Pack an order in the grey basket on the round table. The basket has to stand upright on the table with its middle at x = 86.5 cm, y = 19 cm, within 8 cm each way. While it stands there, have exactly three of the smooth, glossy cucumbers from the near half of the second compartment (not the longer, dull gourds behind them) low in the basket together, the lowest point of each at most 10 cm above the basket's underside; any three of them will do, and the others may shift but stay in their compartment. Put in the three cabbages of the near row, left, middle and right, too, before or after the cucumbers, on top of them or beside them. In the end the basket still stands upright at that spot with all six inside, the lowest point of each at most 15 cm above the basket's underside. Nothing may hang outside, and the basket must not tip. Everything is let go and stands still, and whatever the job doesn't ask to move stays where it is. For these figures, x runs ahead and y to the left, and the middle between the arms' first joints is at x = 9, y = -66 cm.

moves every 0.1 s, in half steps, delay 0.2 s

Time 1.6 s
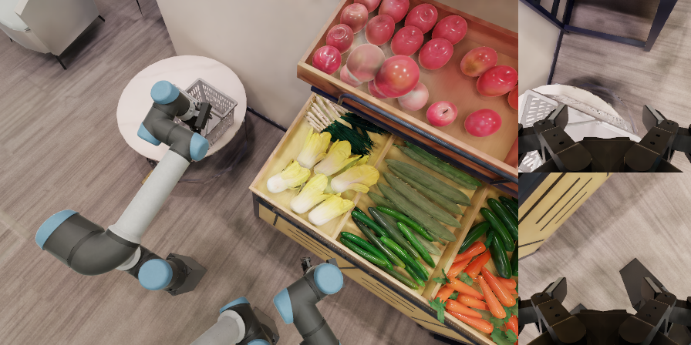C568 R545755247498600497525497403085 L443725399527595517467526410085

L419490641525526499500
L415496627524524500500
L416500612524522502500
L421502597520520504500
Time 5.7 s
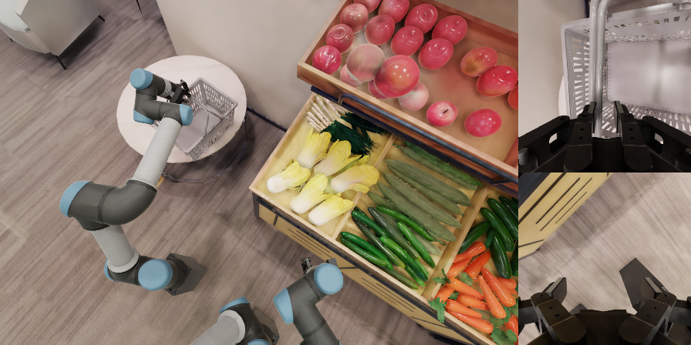C568 R545755247498600497525497403085 L414744446532587538445550433020

L500482500
hold
hold
L493498515500494500490
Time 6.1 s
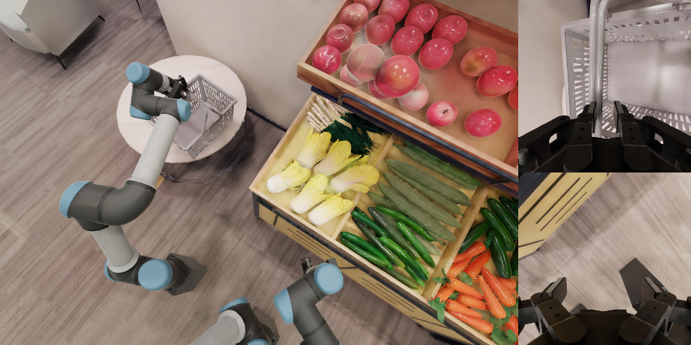C568 R545755247498600497525497403085 L414739446532587539445550433020

L471502547498480502490
L438512590498458502490
L406522621498442502490
L385530635498430502490
L376534631500428500490
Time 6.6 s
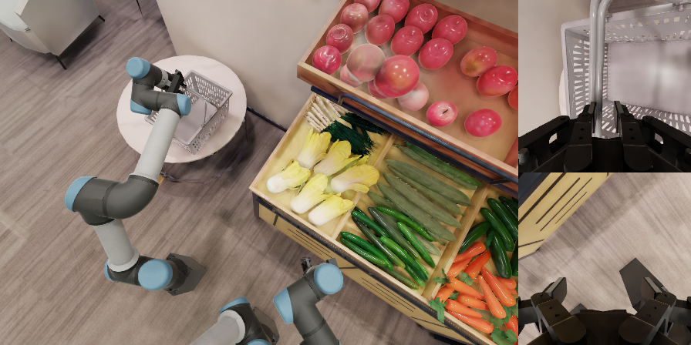C568 R545755247498600497525497403085 L405740459522587544461549422020

L379536614502432500490
L398534587502444498490
L431526554502464498490
L467516524500484500490
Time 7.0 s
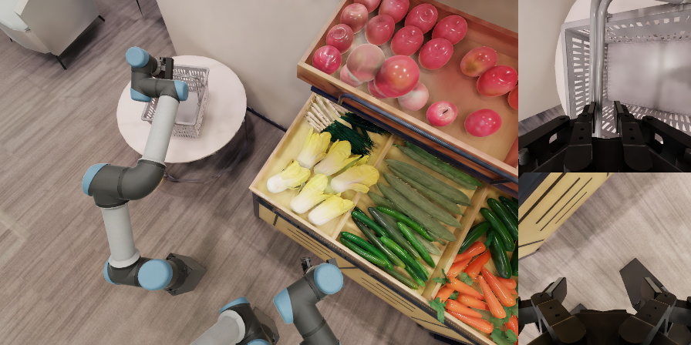C568 R545755247498600497525497403085 L384745480502587550496550413020

L489508506
L498506502
L498506502
L498506502
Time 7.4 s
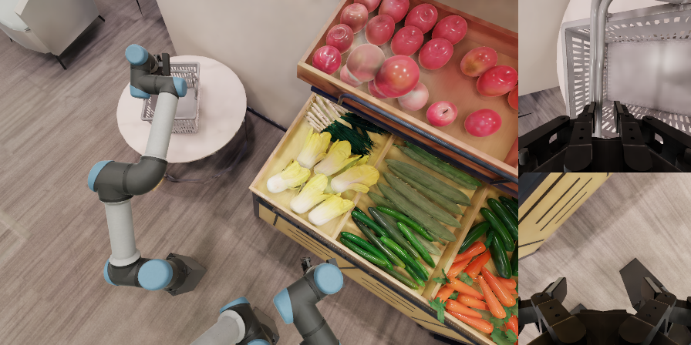C568 R545755247498600497525497403085 L380747483498587550502550413020

L498506500
L500506500
L500504500
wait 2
L500502500500500500527
L500502500500500500527
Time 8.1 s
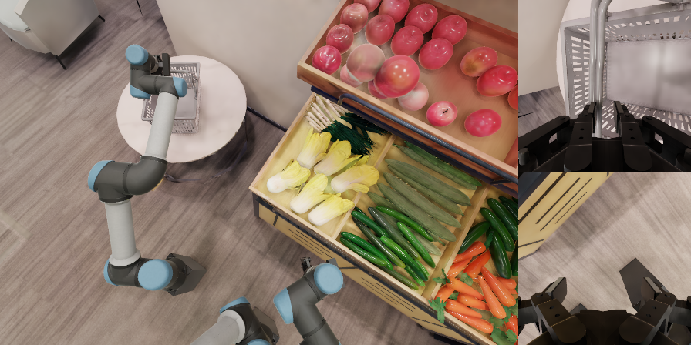C568 R545755247498600497525497403085 L379747483498587550503550413020

L500502500500500500527
L500500500500500500519
L506470477506496501507
L511438453512492502500
